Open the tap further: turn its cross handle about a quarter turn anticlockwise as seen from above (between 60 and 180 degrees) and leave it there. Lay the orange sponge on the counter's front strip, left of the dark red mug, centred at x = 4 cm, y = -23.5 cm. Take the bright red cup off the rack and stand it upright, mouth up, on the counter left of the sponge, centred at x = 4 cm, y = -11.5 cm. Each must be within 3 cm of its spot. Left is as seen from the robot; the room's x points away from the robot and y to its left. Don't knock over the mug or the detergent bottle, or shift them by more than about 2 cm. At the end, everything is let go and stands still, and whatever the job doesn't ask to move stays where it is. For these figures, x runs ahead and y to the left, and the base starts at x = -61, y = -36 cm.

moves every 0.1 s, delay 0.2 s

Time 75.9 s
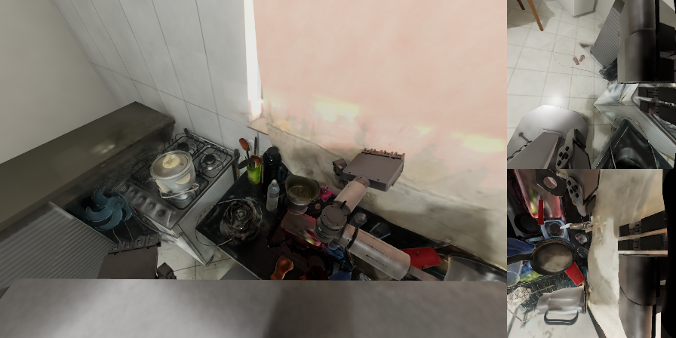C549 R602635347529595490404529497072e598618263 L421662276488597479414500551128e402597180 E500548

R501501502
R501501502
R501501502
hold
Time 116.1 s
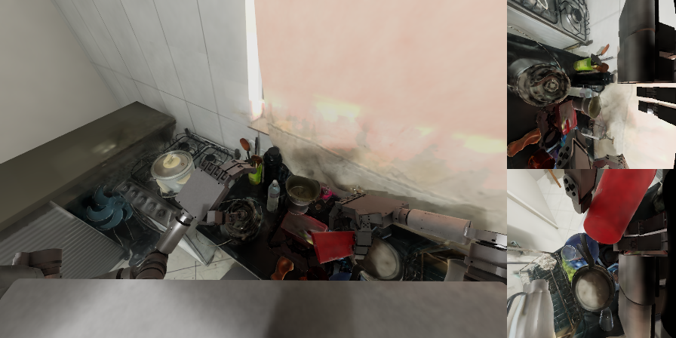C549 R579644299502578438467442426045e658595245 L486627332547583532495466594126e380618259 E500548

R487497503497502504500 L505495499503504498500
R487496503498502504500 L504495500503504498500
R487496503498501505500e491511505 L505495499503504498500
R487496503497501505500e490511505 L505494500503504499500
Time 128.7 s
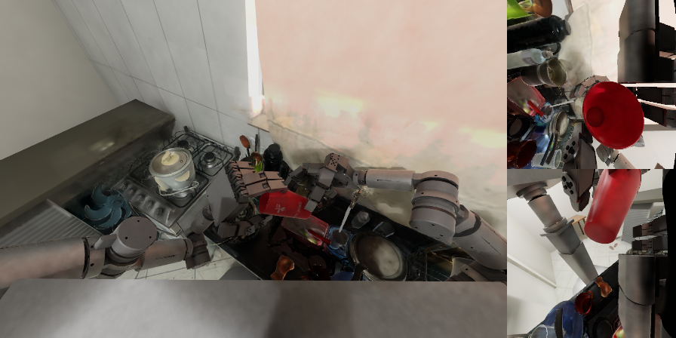C549 R540617318450539423496410457106e634608269 L511615316581552527522431569069e423606276 E500548

R507494509 Le497497505
R508493509 Le497497505
R508493509
R508493510
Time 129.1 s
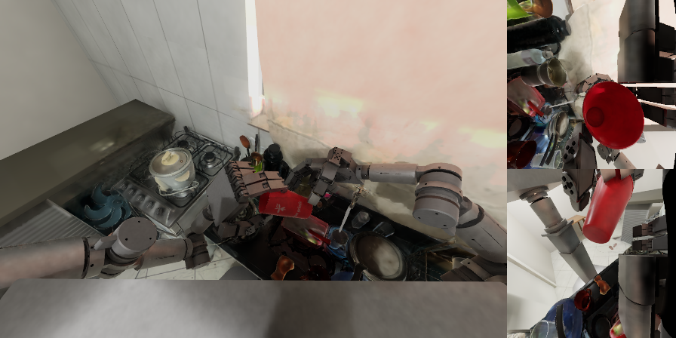C549 R542615321450539423496410457106e635605271 L511614316581552526522431570069e423606276 E500548

R507494508
R508493505 L503504499501501503508
R511493503 L506508497502501506500
R512492502 L507508496502501507500e487490516
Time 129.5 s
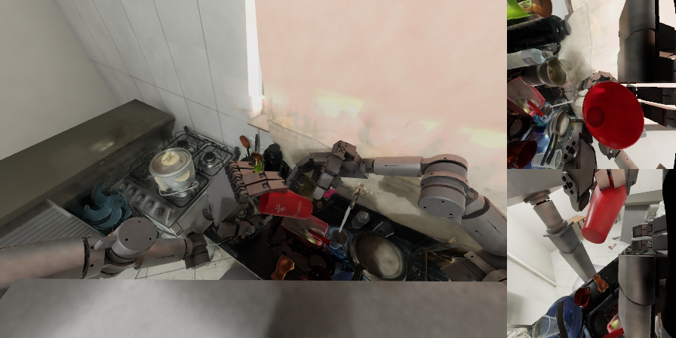C549 R545612324450539423496410457106e637603273 L512615316580553526523431569069e422605278 E500548

R511492502 L506508495501502507500
R511492502 L506509497502501507500
R507495501 L503505498501500504500
R507495499 L502504498501500503500
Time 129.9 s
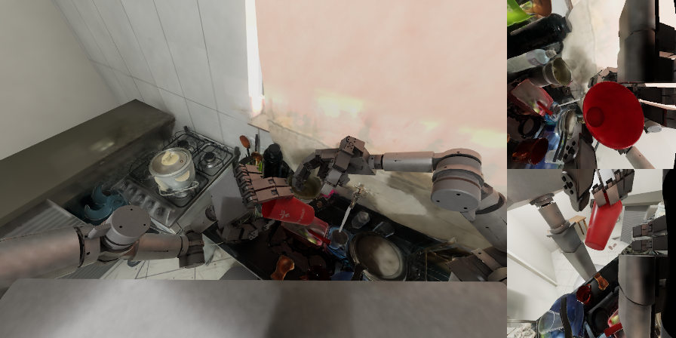C549 R550609325450539423496410457106e639601273 L515619314575561527532432566069e418602282 E500548

R509493495 L503507498501501505500
R511493494 L503507497501501505500
R511493494 L503507498502501505500e494499502
R511493495 L504508498501501505500e494499502
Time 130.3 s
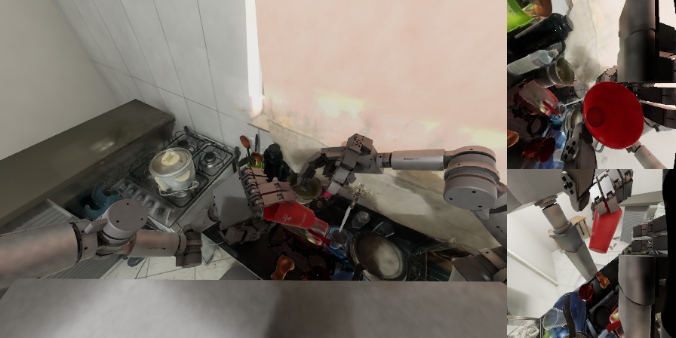C549 R554607323450539423496410457106e642600272 L516621313571565527536433565069e417600285 E500548

R510493495 L503507498501501505500
R509494495 L503507497502501505500
R505497497 L503509497502501506500
R502499500 L503512496502501508500
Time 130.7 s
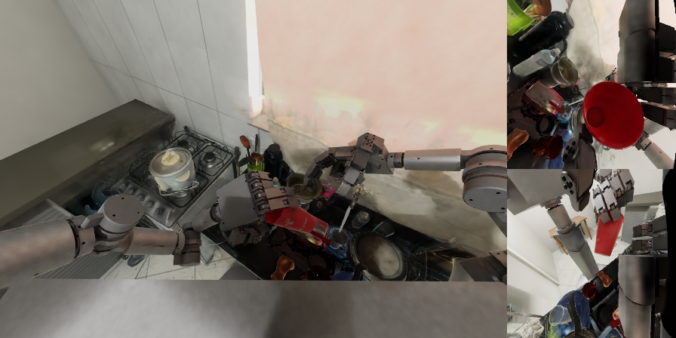C550 R559604321450539423496410457106e645599270 L518625312566569528542434563069e415598286 E500548

L503513496502501508500
L503512496502501508500e492497504
L501509498502501506500e492499502
L500509498501501506500
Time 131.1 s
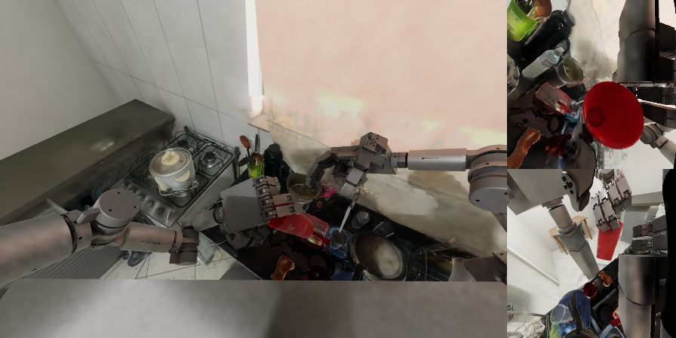C550 R559604320450539423496410457107e646599269 L520631309558576529551438559069e413596289 E500548

L500512497502501508500
L500513497502501508500
L500514497502501508500
L500509497502501506500
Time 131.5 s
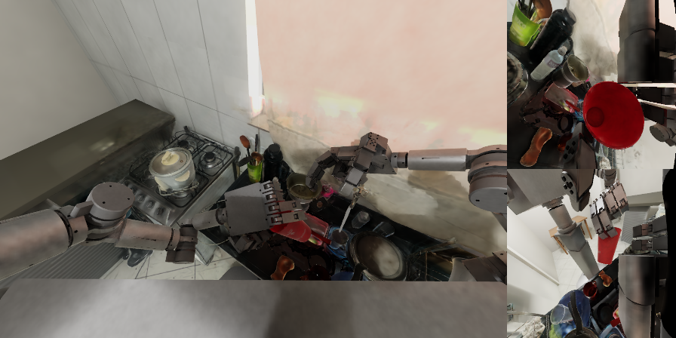C550 R559604320450539423496410457107e646599269 L520635309550581531558442557069e411594291 E500548

L499509498502501506500
L497513498502502508500e493498502
L497514498502502508500e492499502
L497514498502501508500
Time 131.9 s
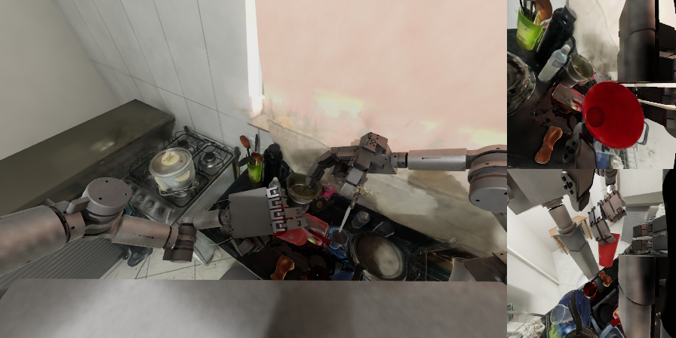C550 R559604320450539423496410457107e646599269 L520640308542585533566447553069e410591292 E500548

L497509498501500506500
L497508498502501505500
L495513498502502507500
L494514498502501509500
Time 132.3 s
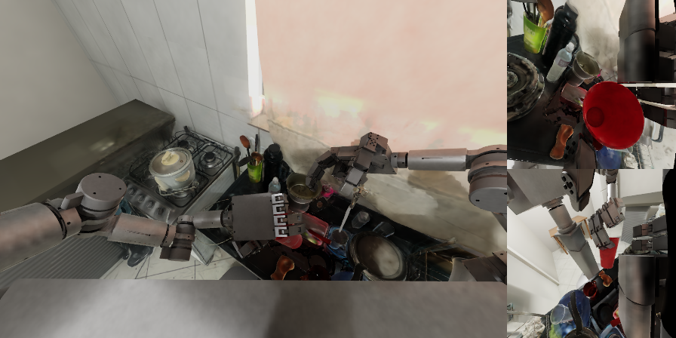C550 R559604320450539423496410457107e646599269 L519644308535587535570451552069e408590293 E500548

L494513498502501509500
L496509498501501506500e495500500
L495508499502501505505e494501500
L492512499502501507500
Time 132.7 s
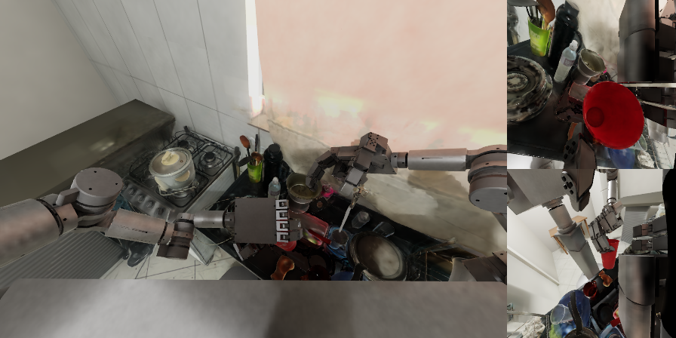C550 R559604320450539423496410457107e646599269 L517649307525589538577458548069e407587295 E500548

L491513499502502508500
L492512498502502508500
L494509499501501506500
L493508499501501506500
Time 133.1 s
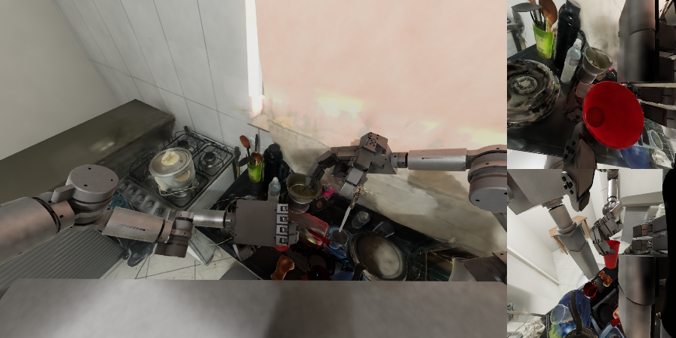C550 R559604320450539423496410457107e646599269 L514654307516590540582465546069e406586295 E500548

L490511499502501508500e493499501
L489512499502501508500e493500500
L490511500502501507500
L491509499502501506500
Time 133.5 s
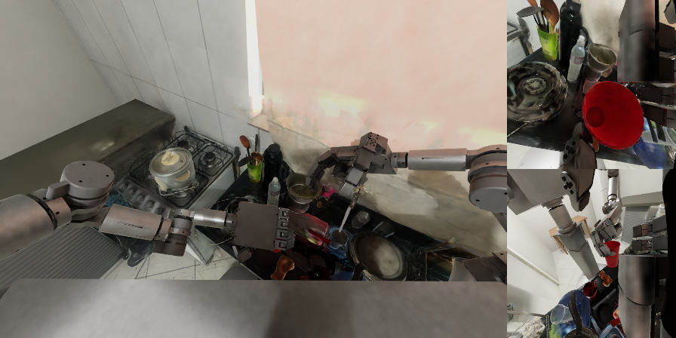C550 R559604320450539423496410457107e646599269 L511658307507590543586472544069e405585296 E500548

L492510499501501505500
L492512498501501505500
L492513499502501506500
L492513499501501506500
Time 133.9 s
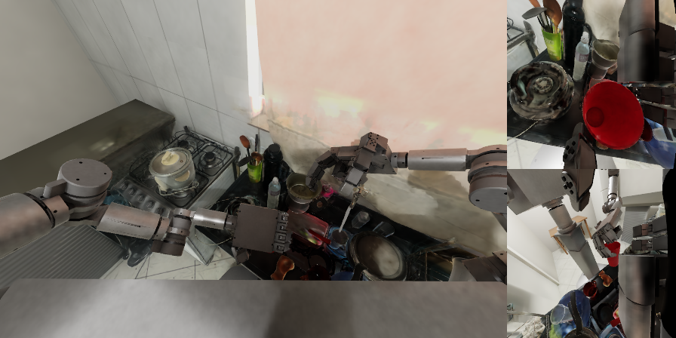C550 R559604320450539423496410457107e646599269 L508662308500589545588478543069e404584297 E500548

L492513498501502505500e499504498
L493513499501501504500e499507497
L494514500501501503500
L494515498500501503500
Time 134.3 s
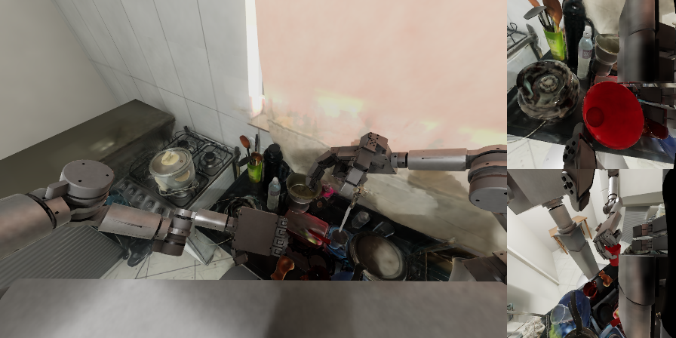C550 R559604320450539423496410457107e646599269 L506668308495588547590484540069e405585296 E500548

L494515499501500503500
L495513499501501503500
L495512498500501503500
L497507499
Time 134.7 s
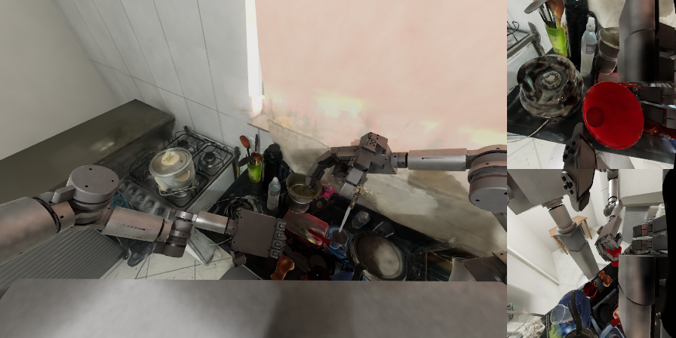C550 R559604320450539423496410457107e646599269 L504673309491587548591487540069e406587295 E500548

L498507498
L498509498e500510495
L498510498e500510494
L499509498
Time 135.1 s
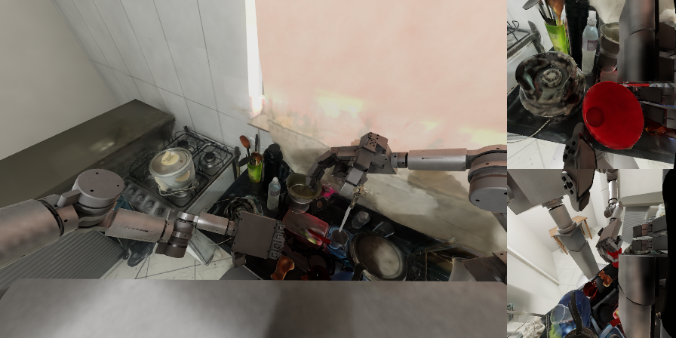C550 R559604320450539423496410457107e646599269 L503676308491587549591488539069e408589294 E500548

L498508499
L499507498
L499507498
L499506498
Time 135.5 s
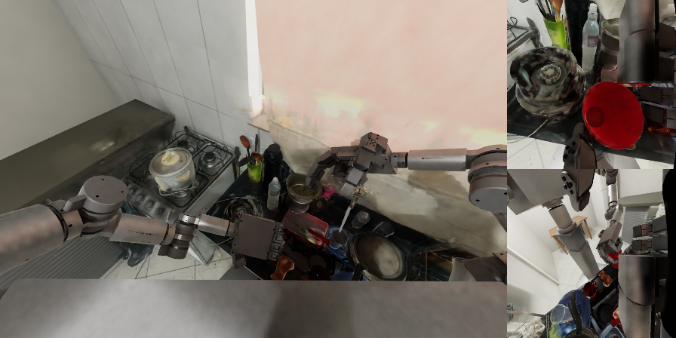C550 R559604320450539423496410457107e646599269 L503680309490587548591488540069e408592292 E500548

L498505498
L498504498
L499504499
L499504499
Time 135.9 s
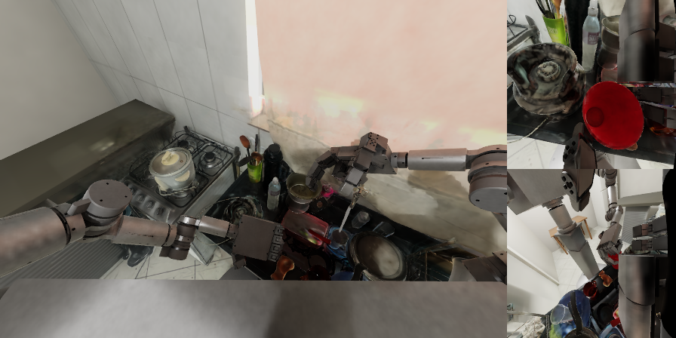C550 R559604320450539423496410457107e646599269 L503682309490587548591488540069e409593291 E500548

L499504498
L499504498
L499503498
L499503499
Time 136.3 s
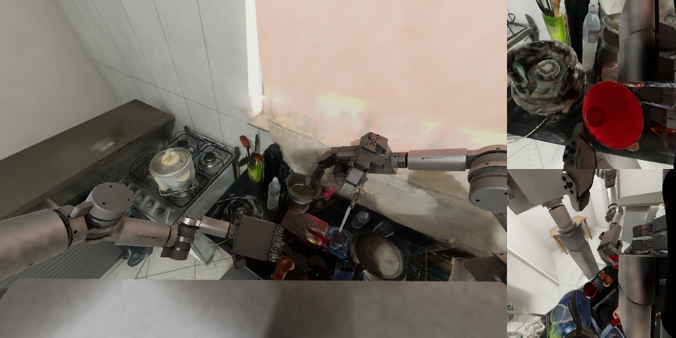C550 R559604320450539423496410457107e646599269 L503683309490587548591488540069e410595290 E500548

L499503499e498506496
L499503498e497506496
L498502500
L499502499
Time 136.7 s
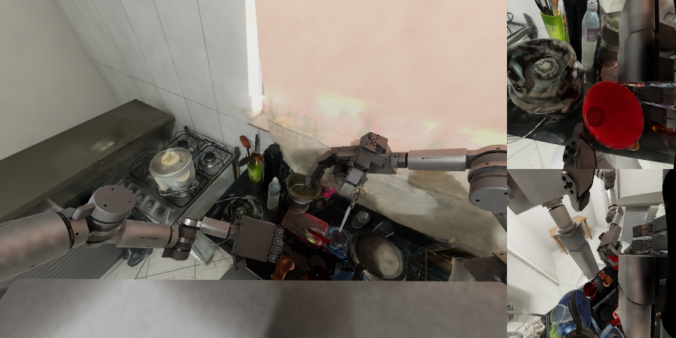C550 R559604320450539423496410457107e646599269 L503684308490587548591488539069e410596289 E500548

L499503498
L499503499
L499503498
L499502498
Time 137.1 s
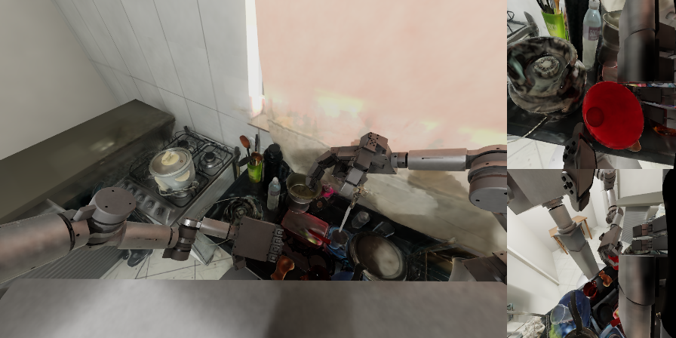C550 R559604320450539423496410457107e646599269 L503685309490587548591488540069e410597288 E500548

L499501498
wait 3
L500501499
L500502500
L500502500
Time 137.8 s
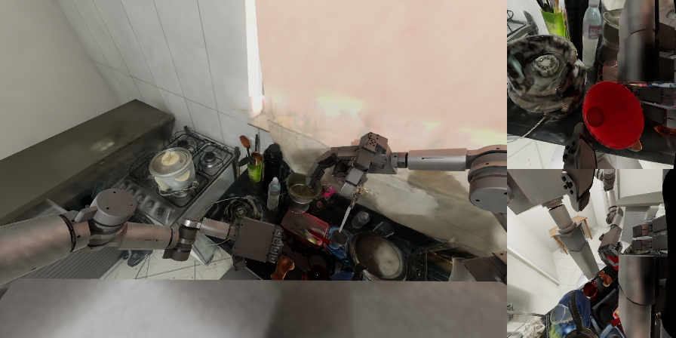C550 R559604320450539423496410457107e646599269 L503686308490587549591488539069e411598288 E500548

L500502499499500499500
L500503499
L500503500
L501502499
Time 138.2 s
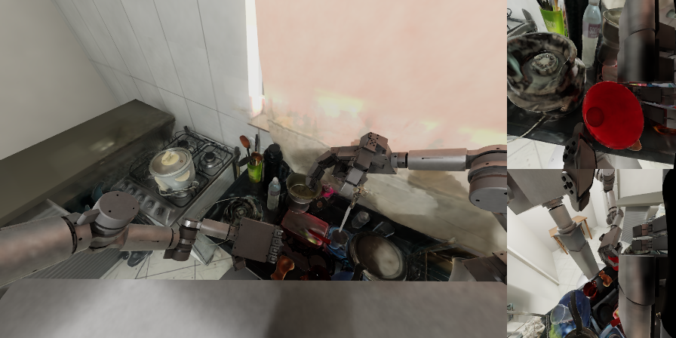C550 R559604320450539423496410457107e646599269 L503687308491587548591488540069e412599287 E500548

hold
L500501500499500499500
L500502500
L500503499
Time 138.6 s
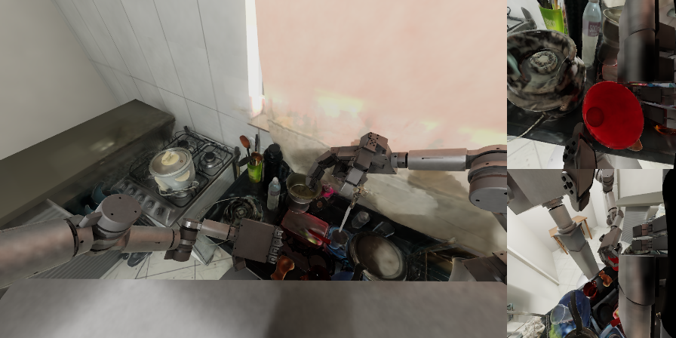C550 R559604320450539423496410457107e646599269 L503688308492588547591487540069e413600286 E500548

L500502500499500500500
L501502500
L501502500499501499500e504507491
L501502499e504508491
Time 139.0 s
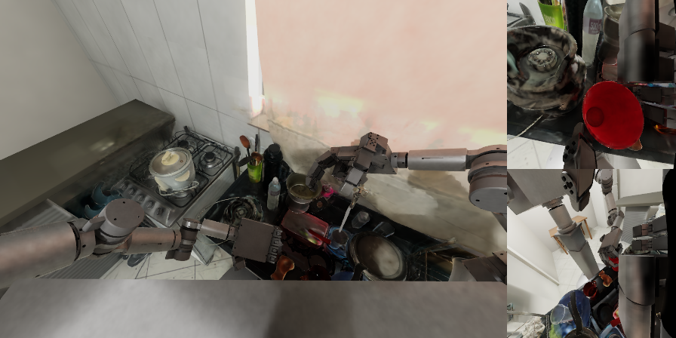C550 R559604320450539423496410457107e646599269 L503689308492588546591488540069e414602284 E500548

L499502502
L500501500
L501501500
L501502500499500499500
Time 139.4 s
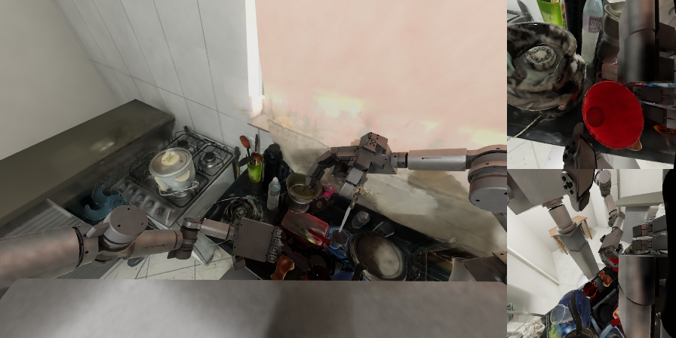C550 R559604320450539423496410457107e646599269 L503690308493589545591487540069e416604281 E500548

L500502499
L500502501
L501502500
L501502500
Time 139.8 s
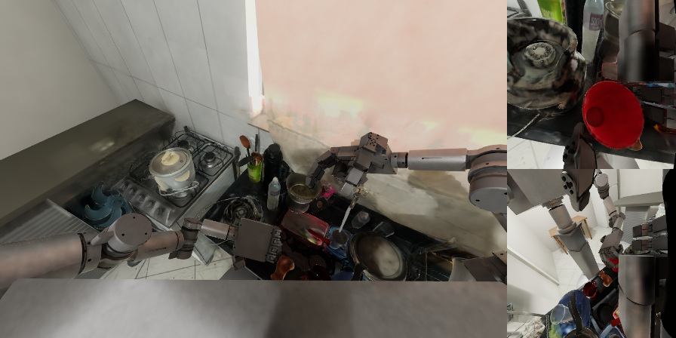C550 R559604320450539423496410457107e646599269 L503691308493589545591487540069e418606279 E500548

L501501499499500499500
L501501499
L501502499
L500502500
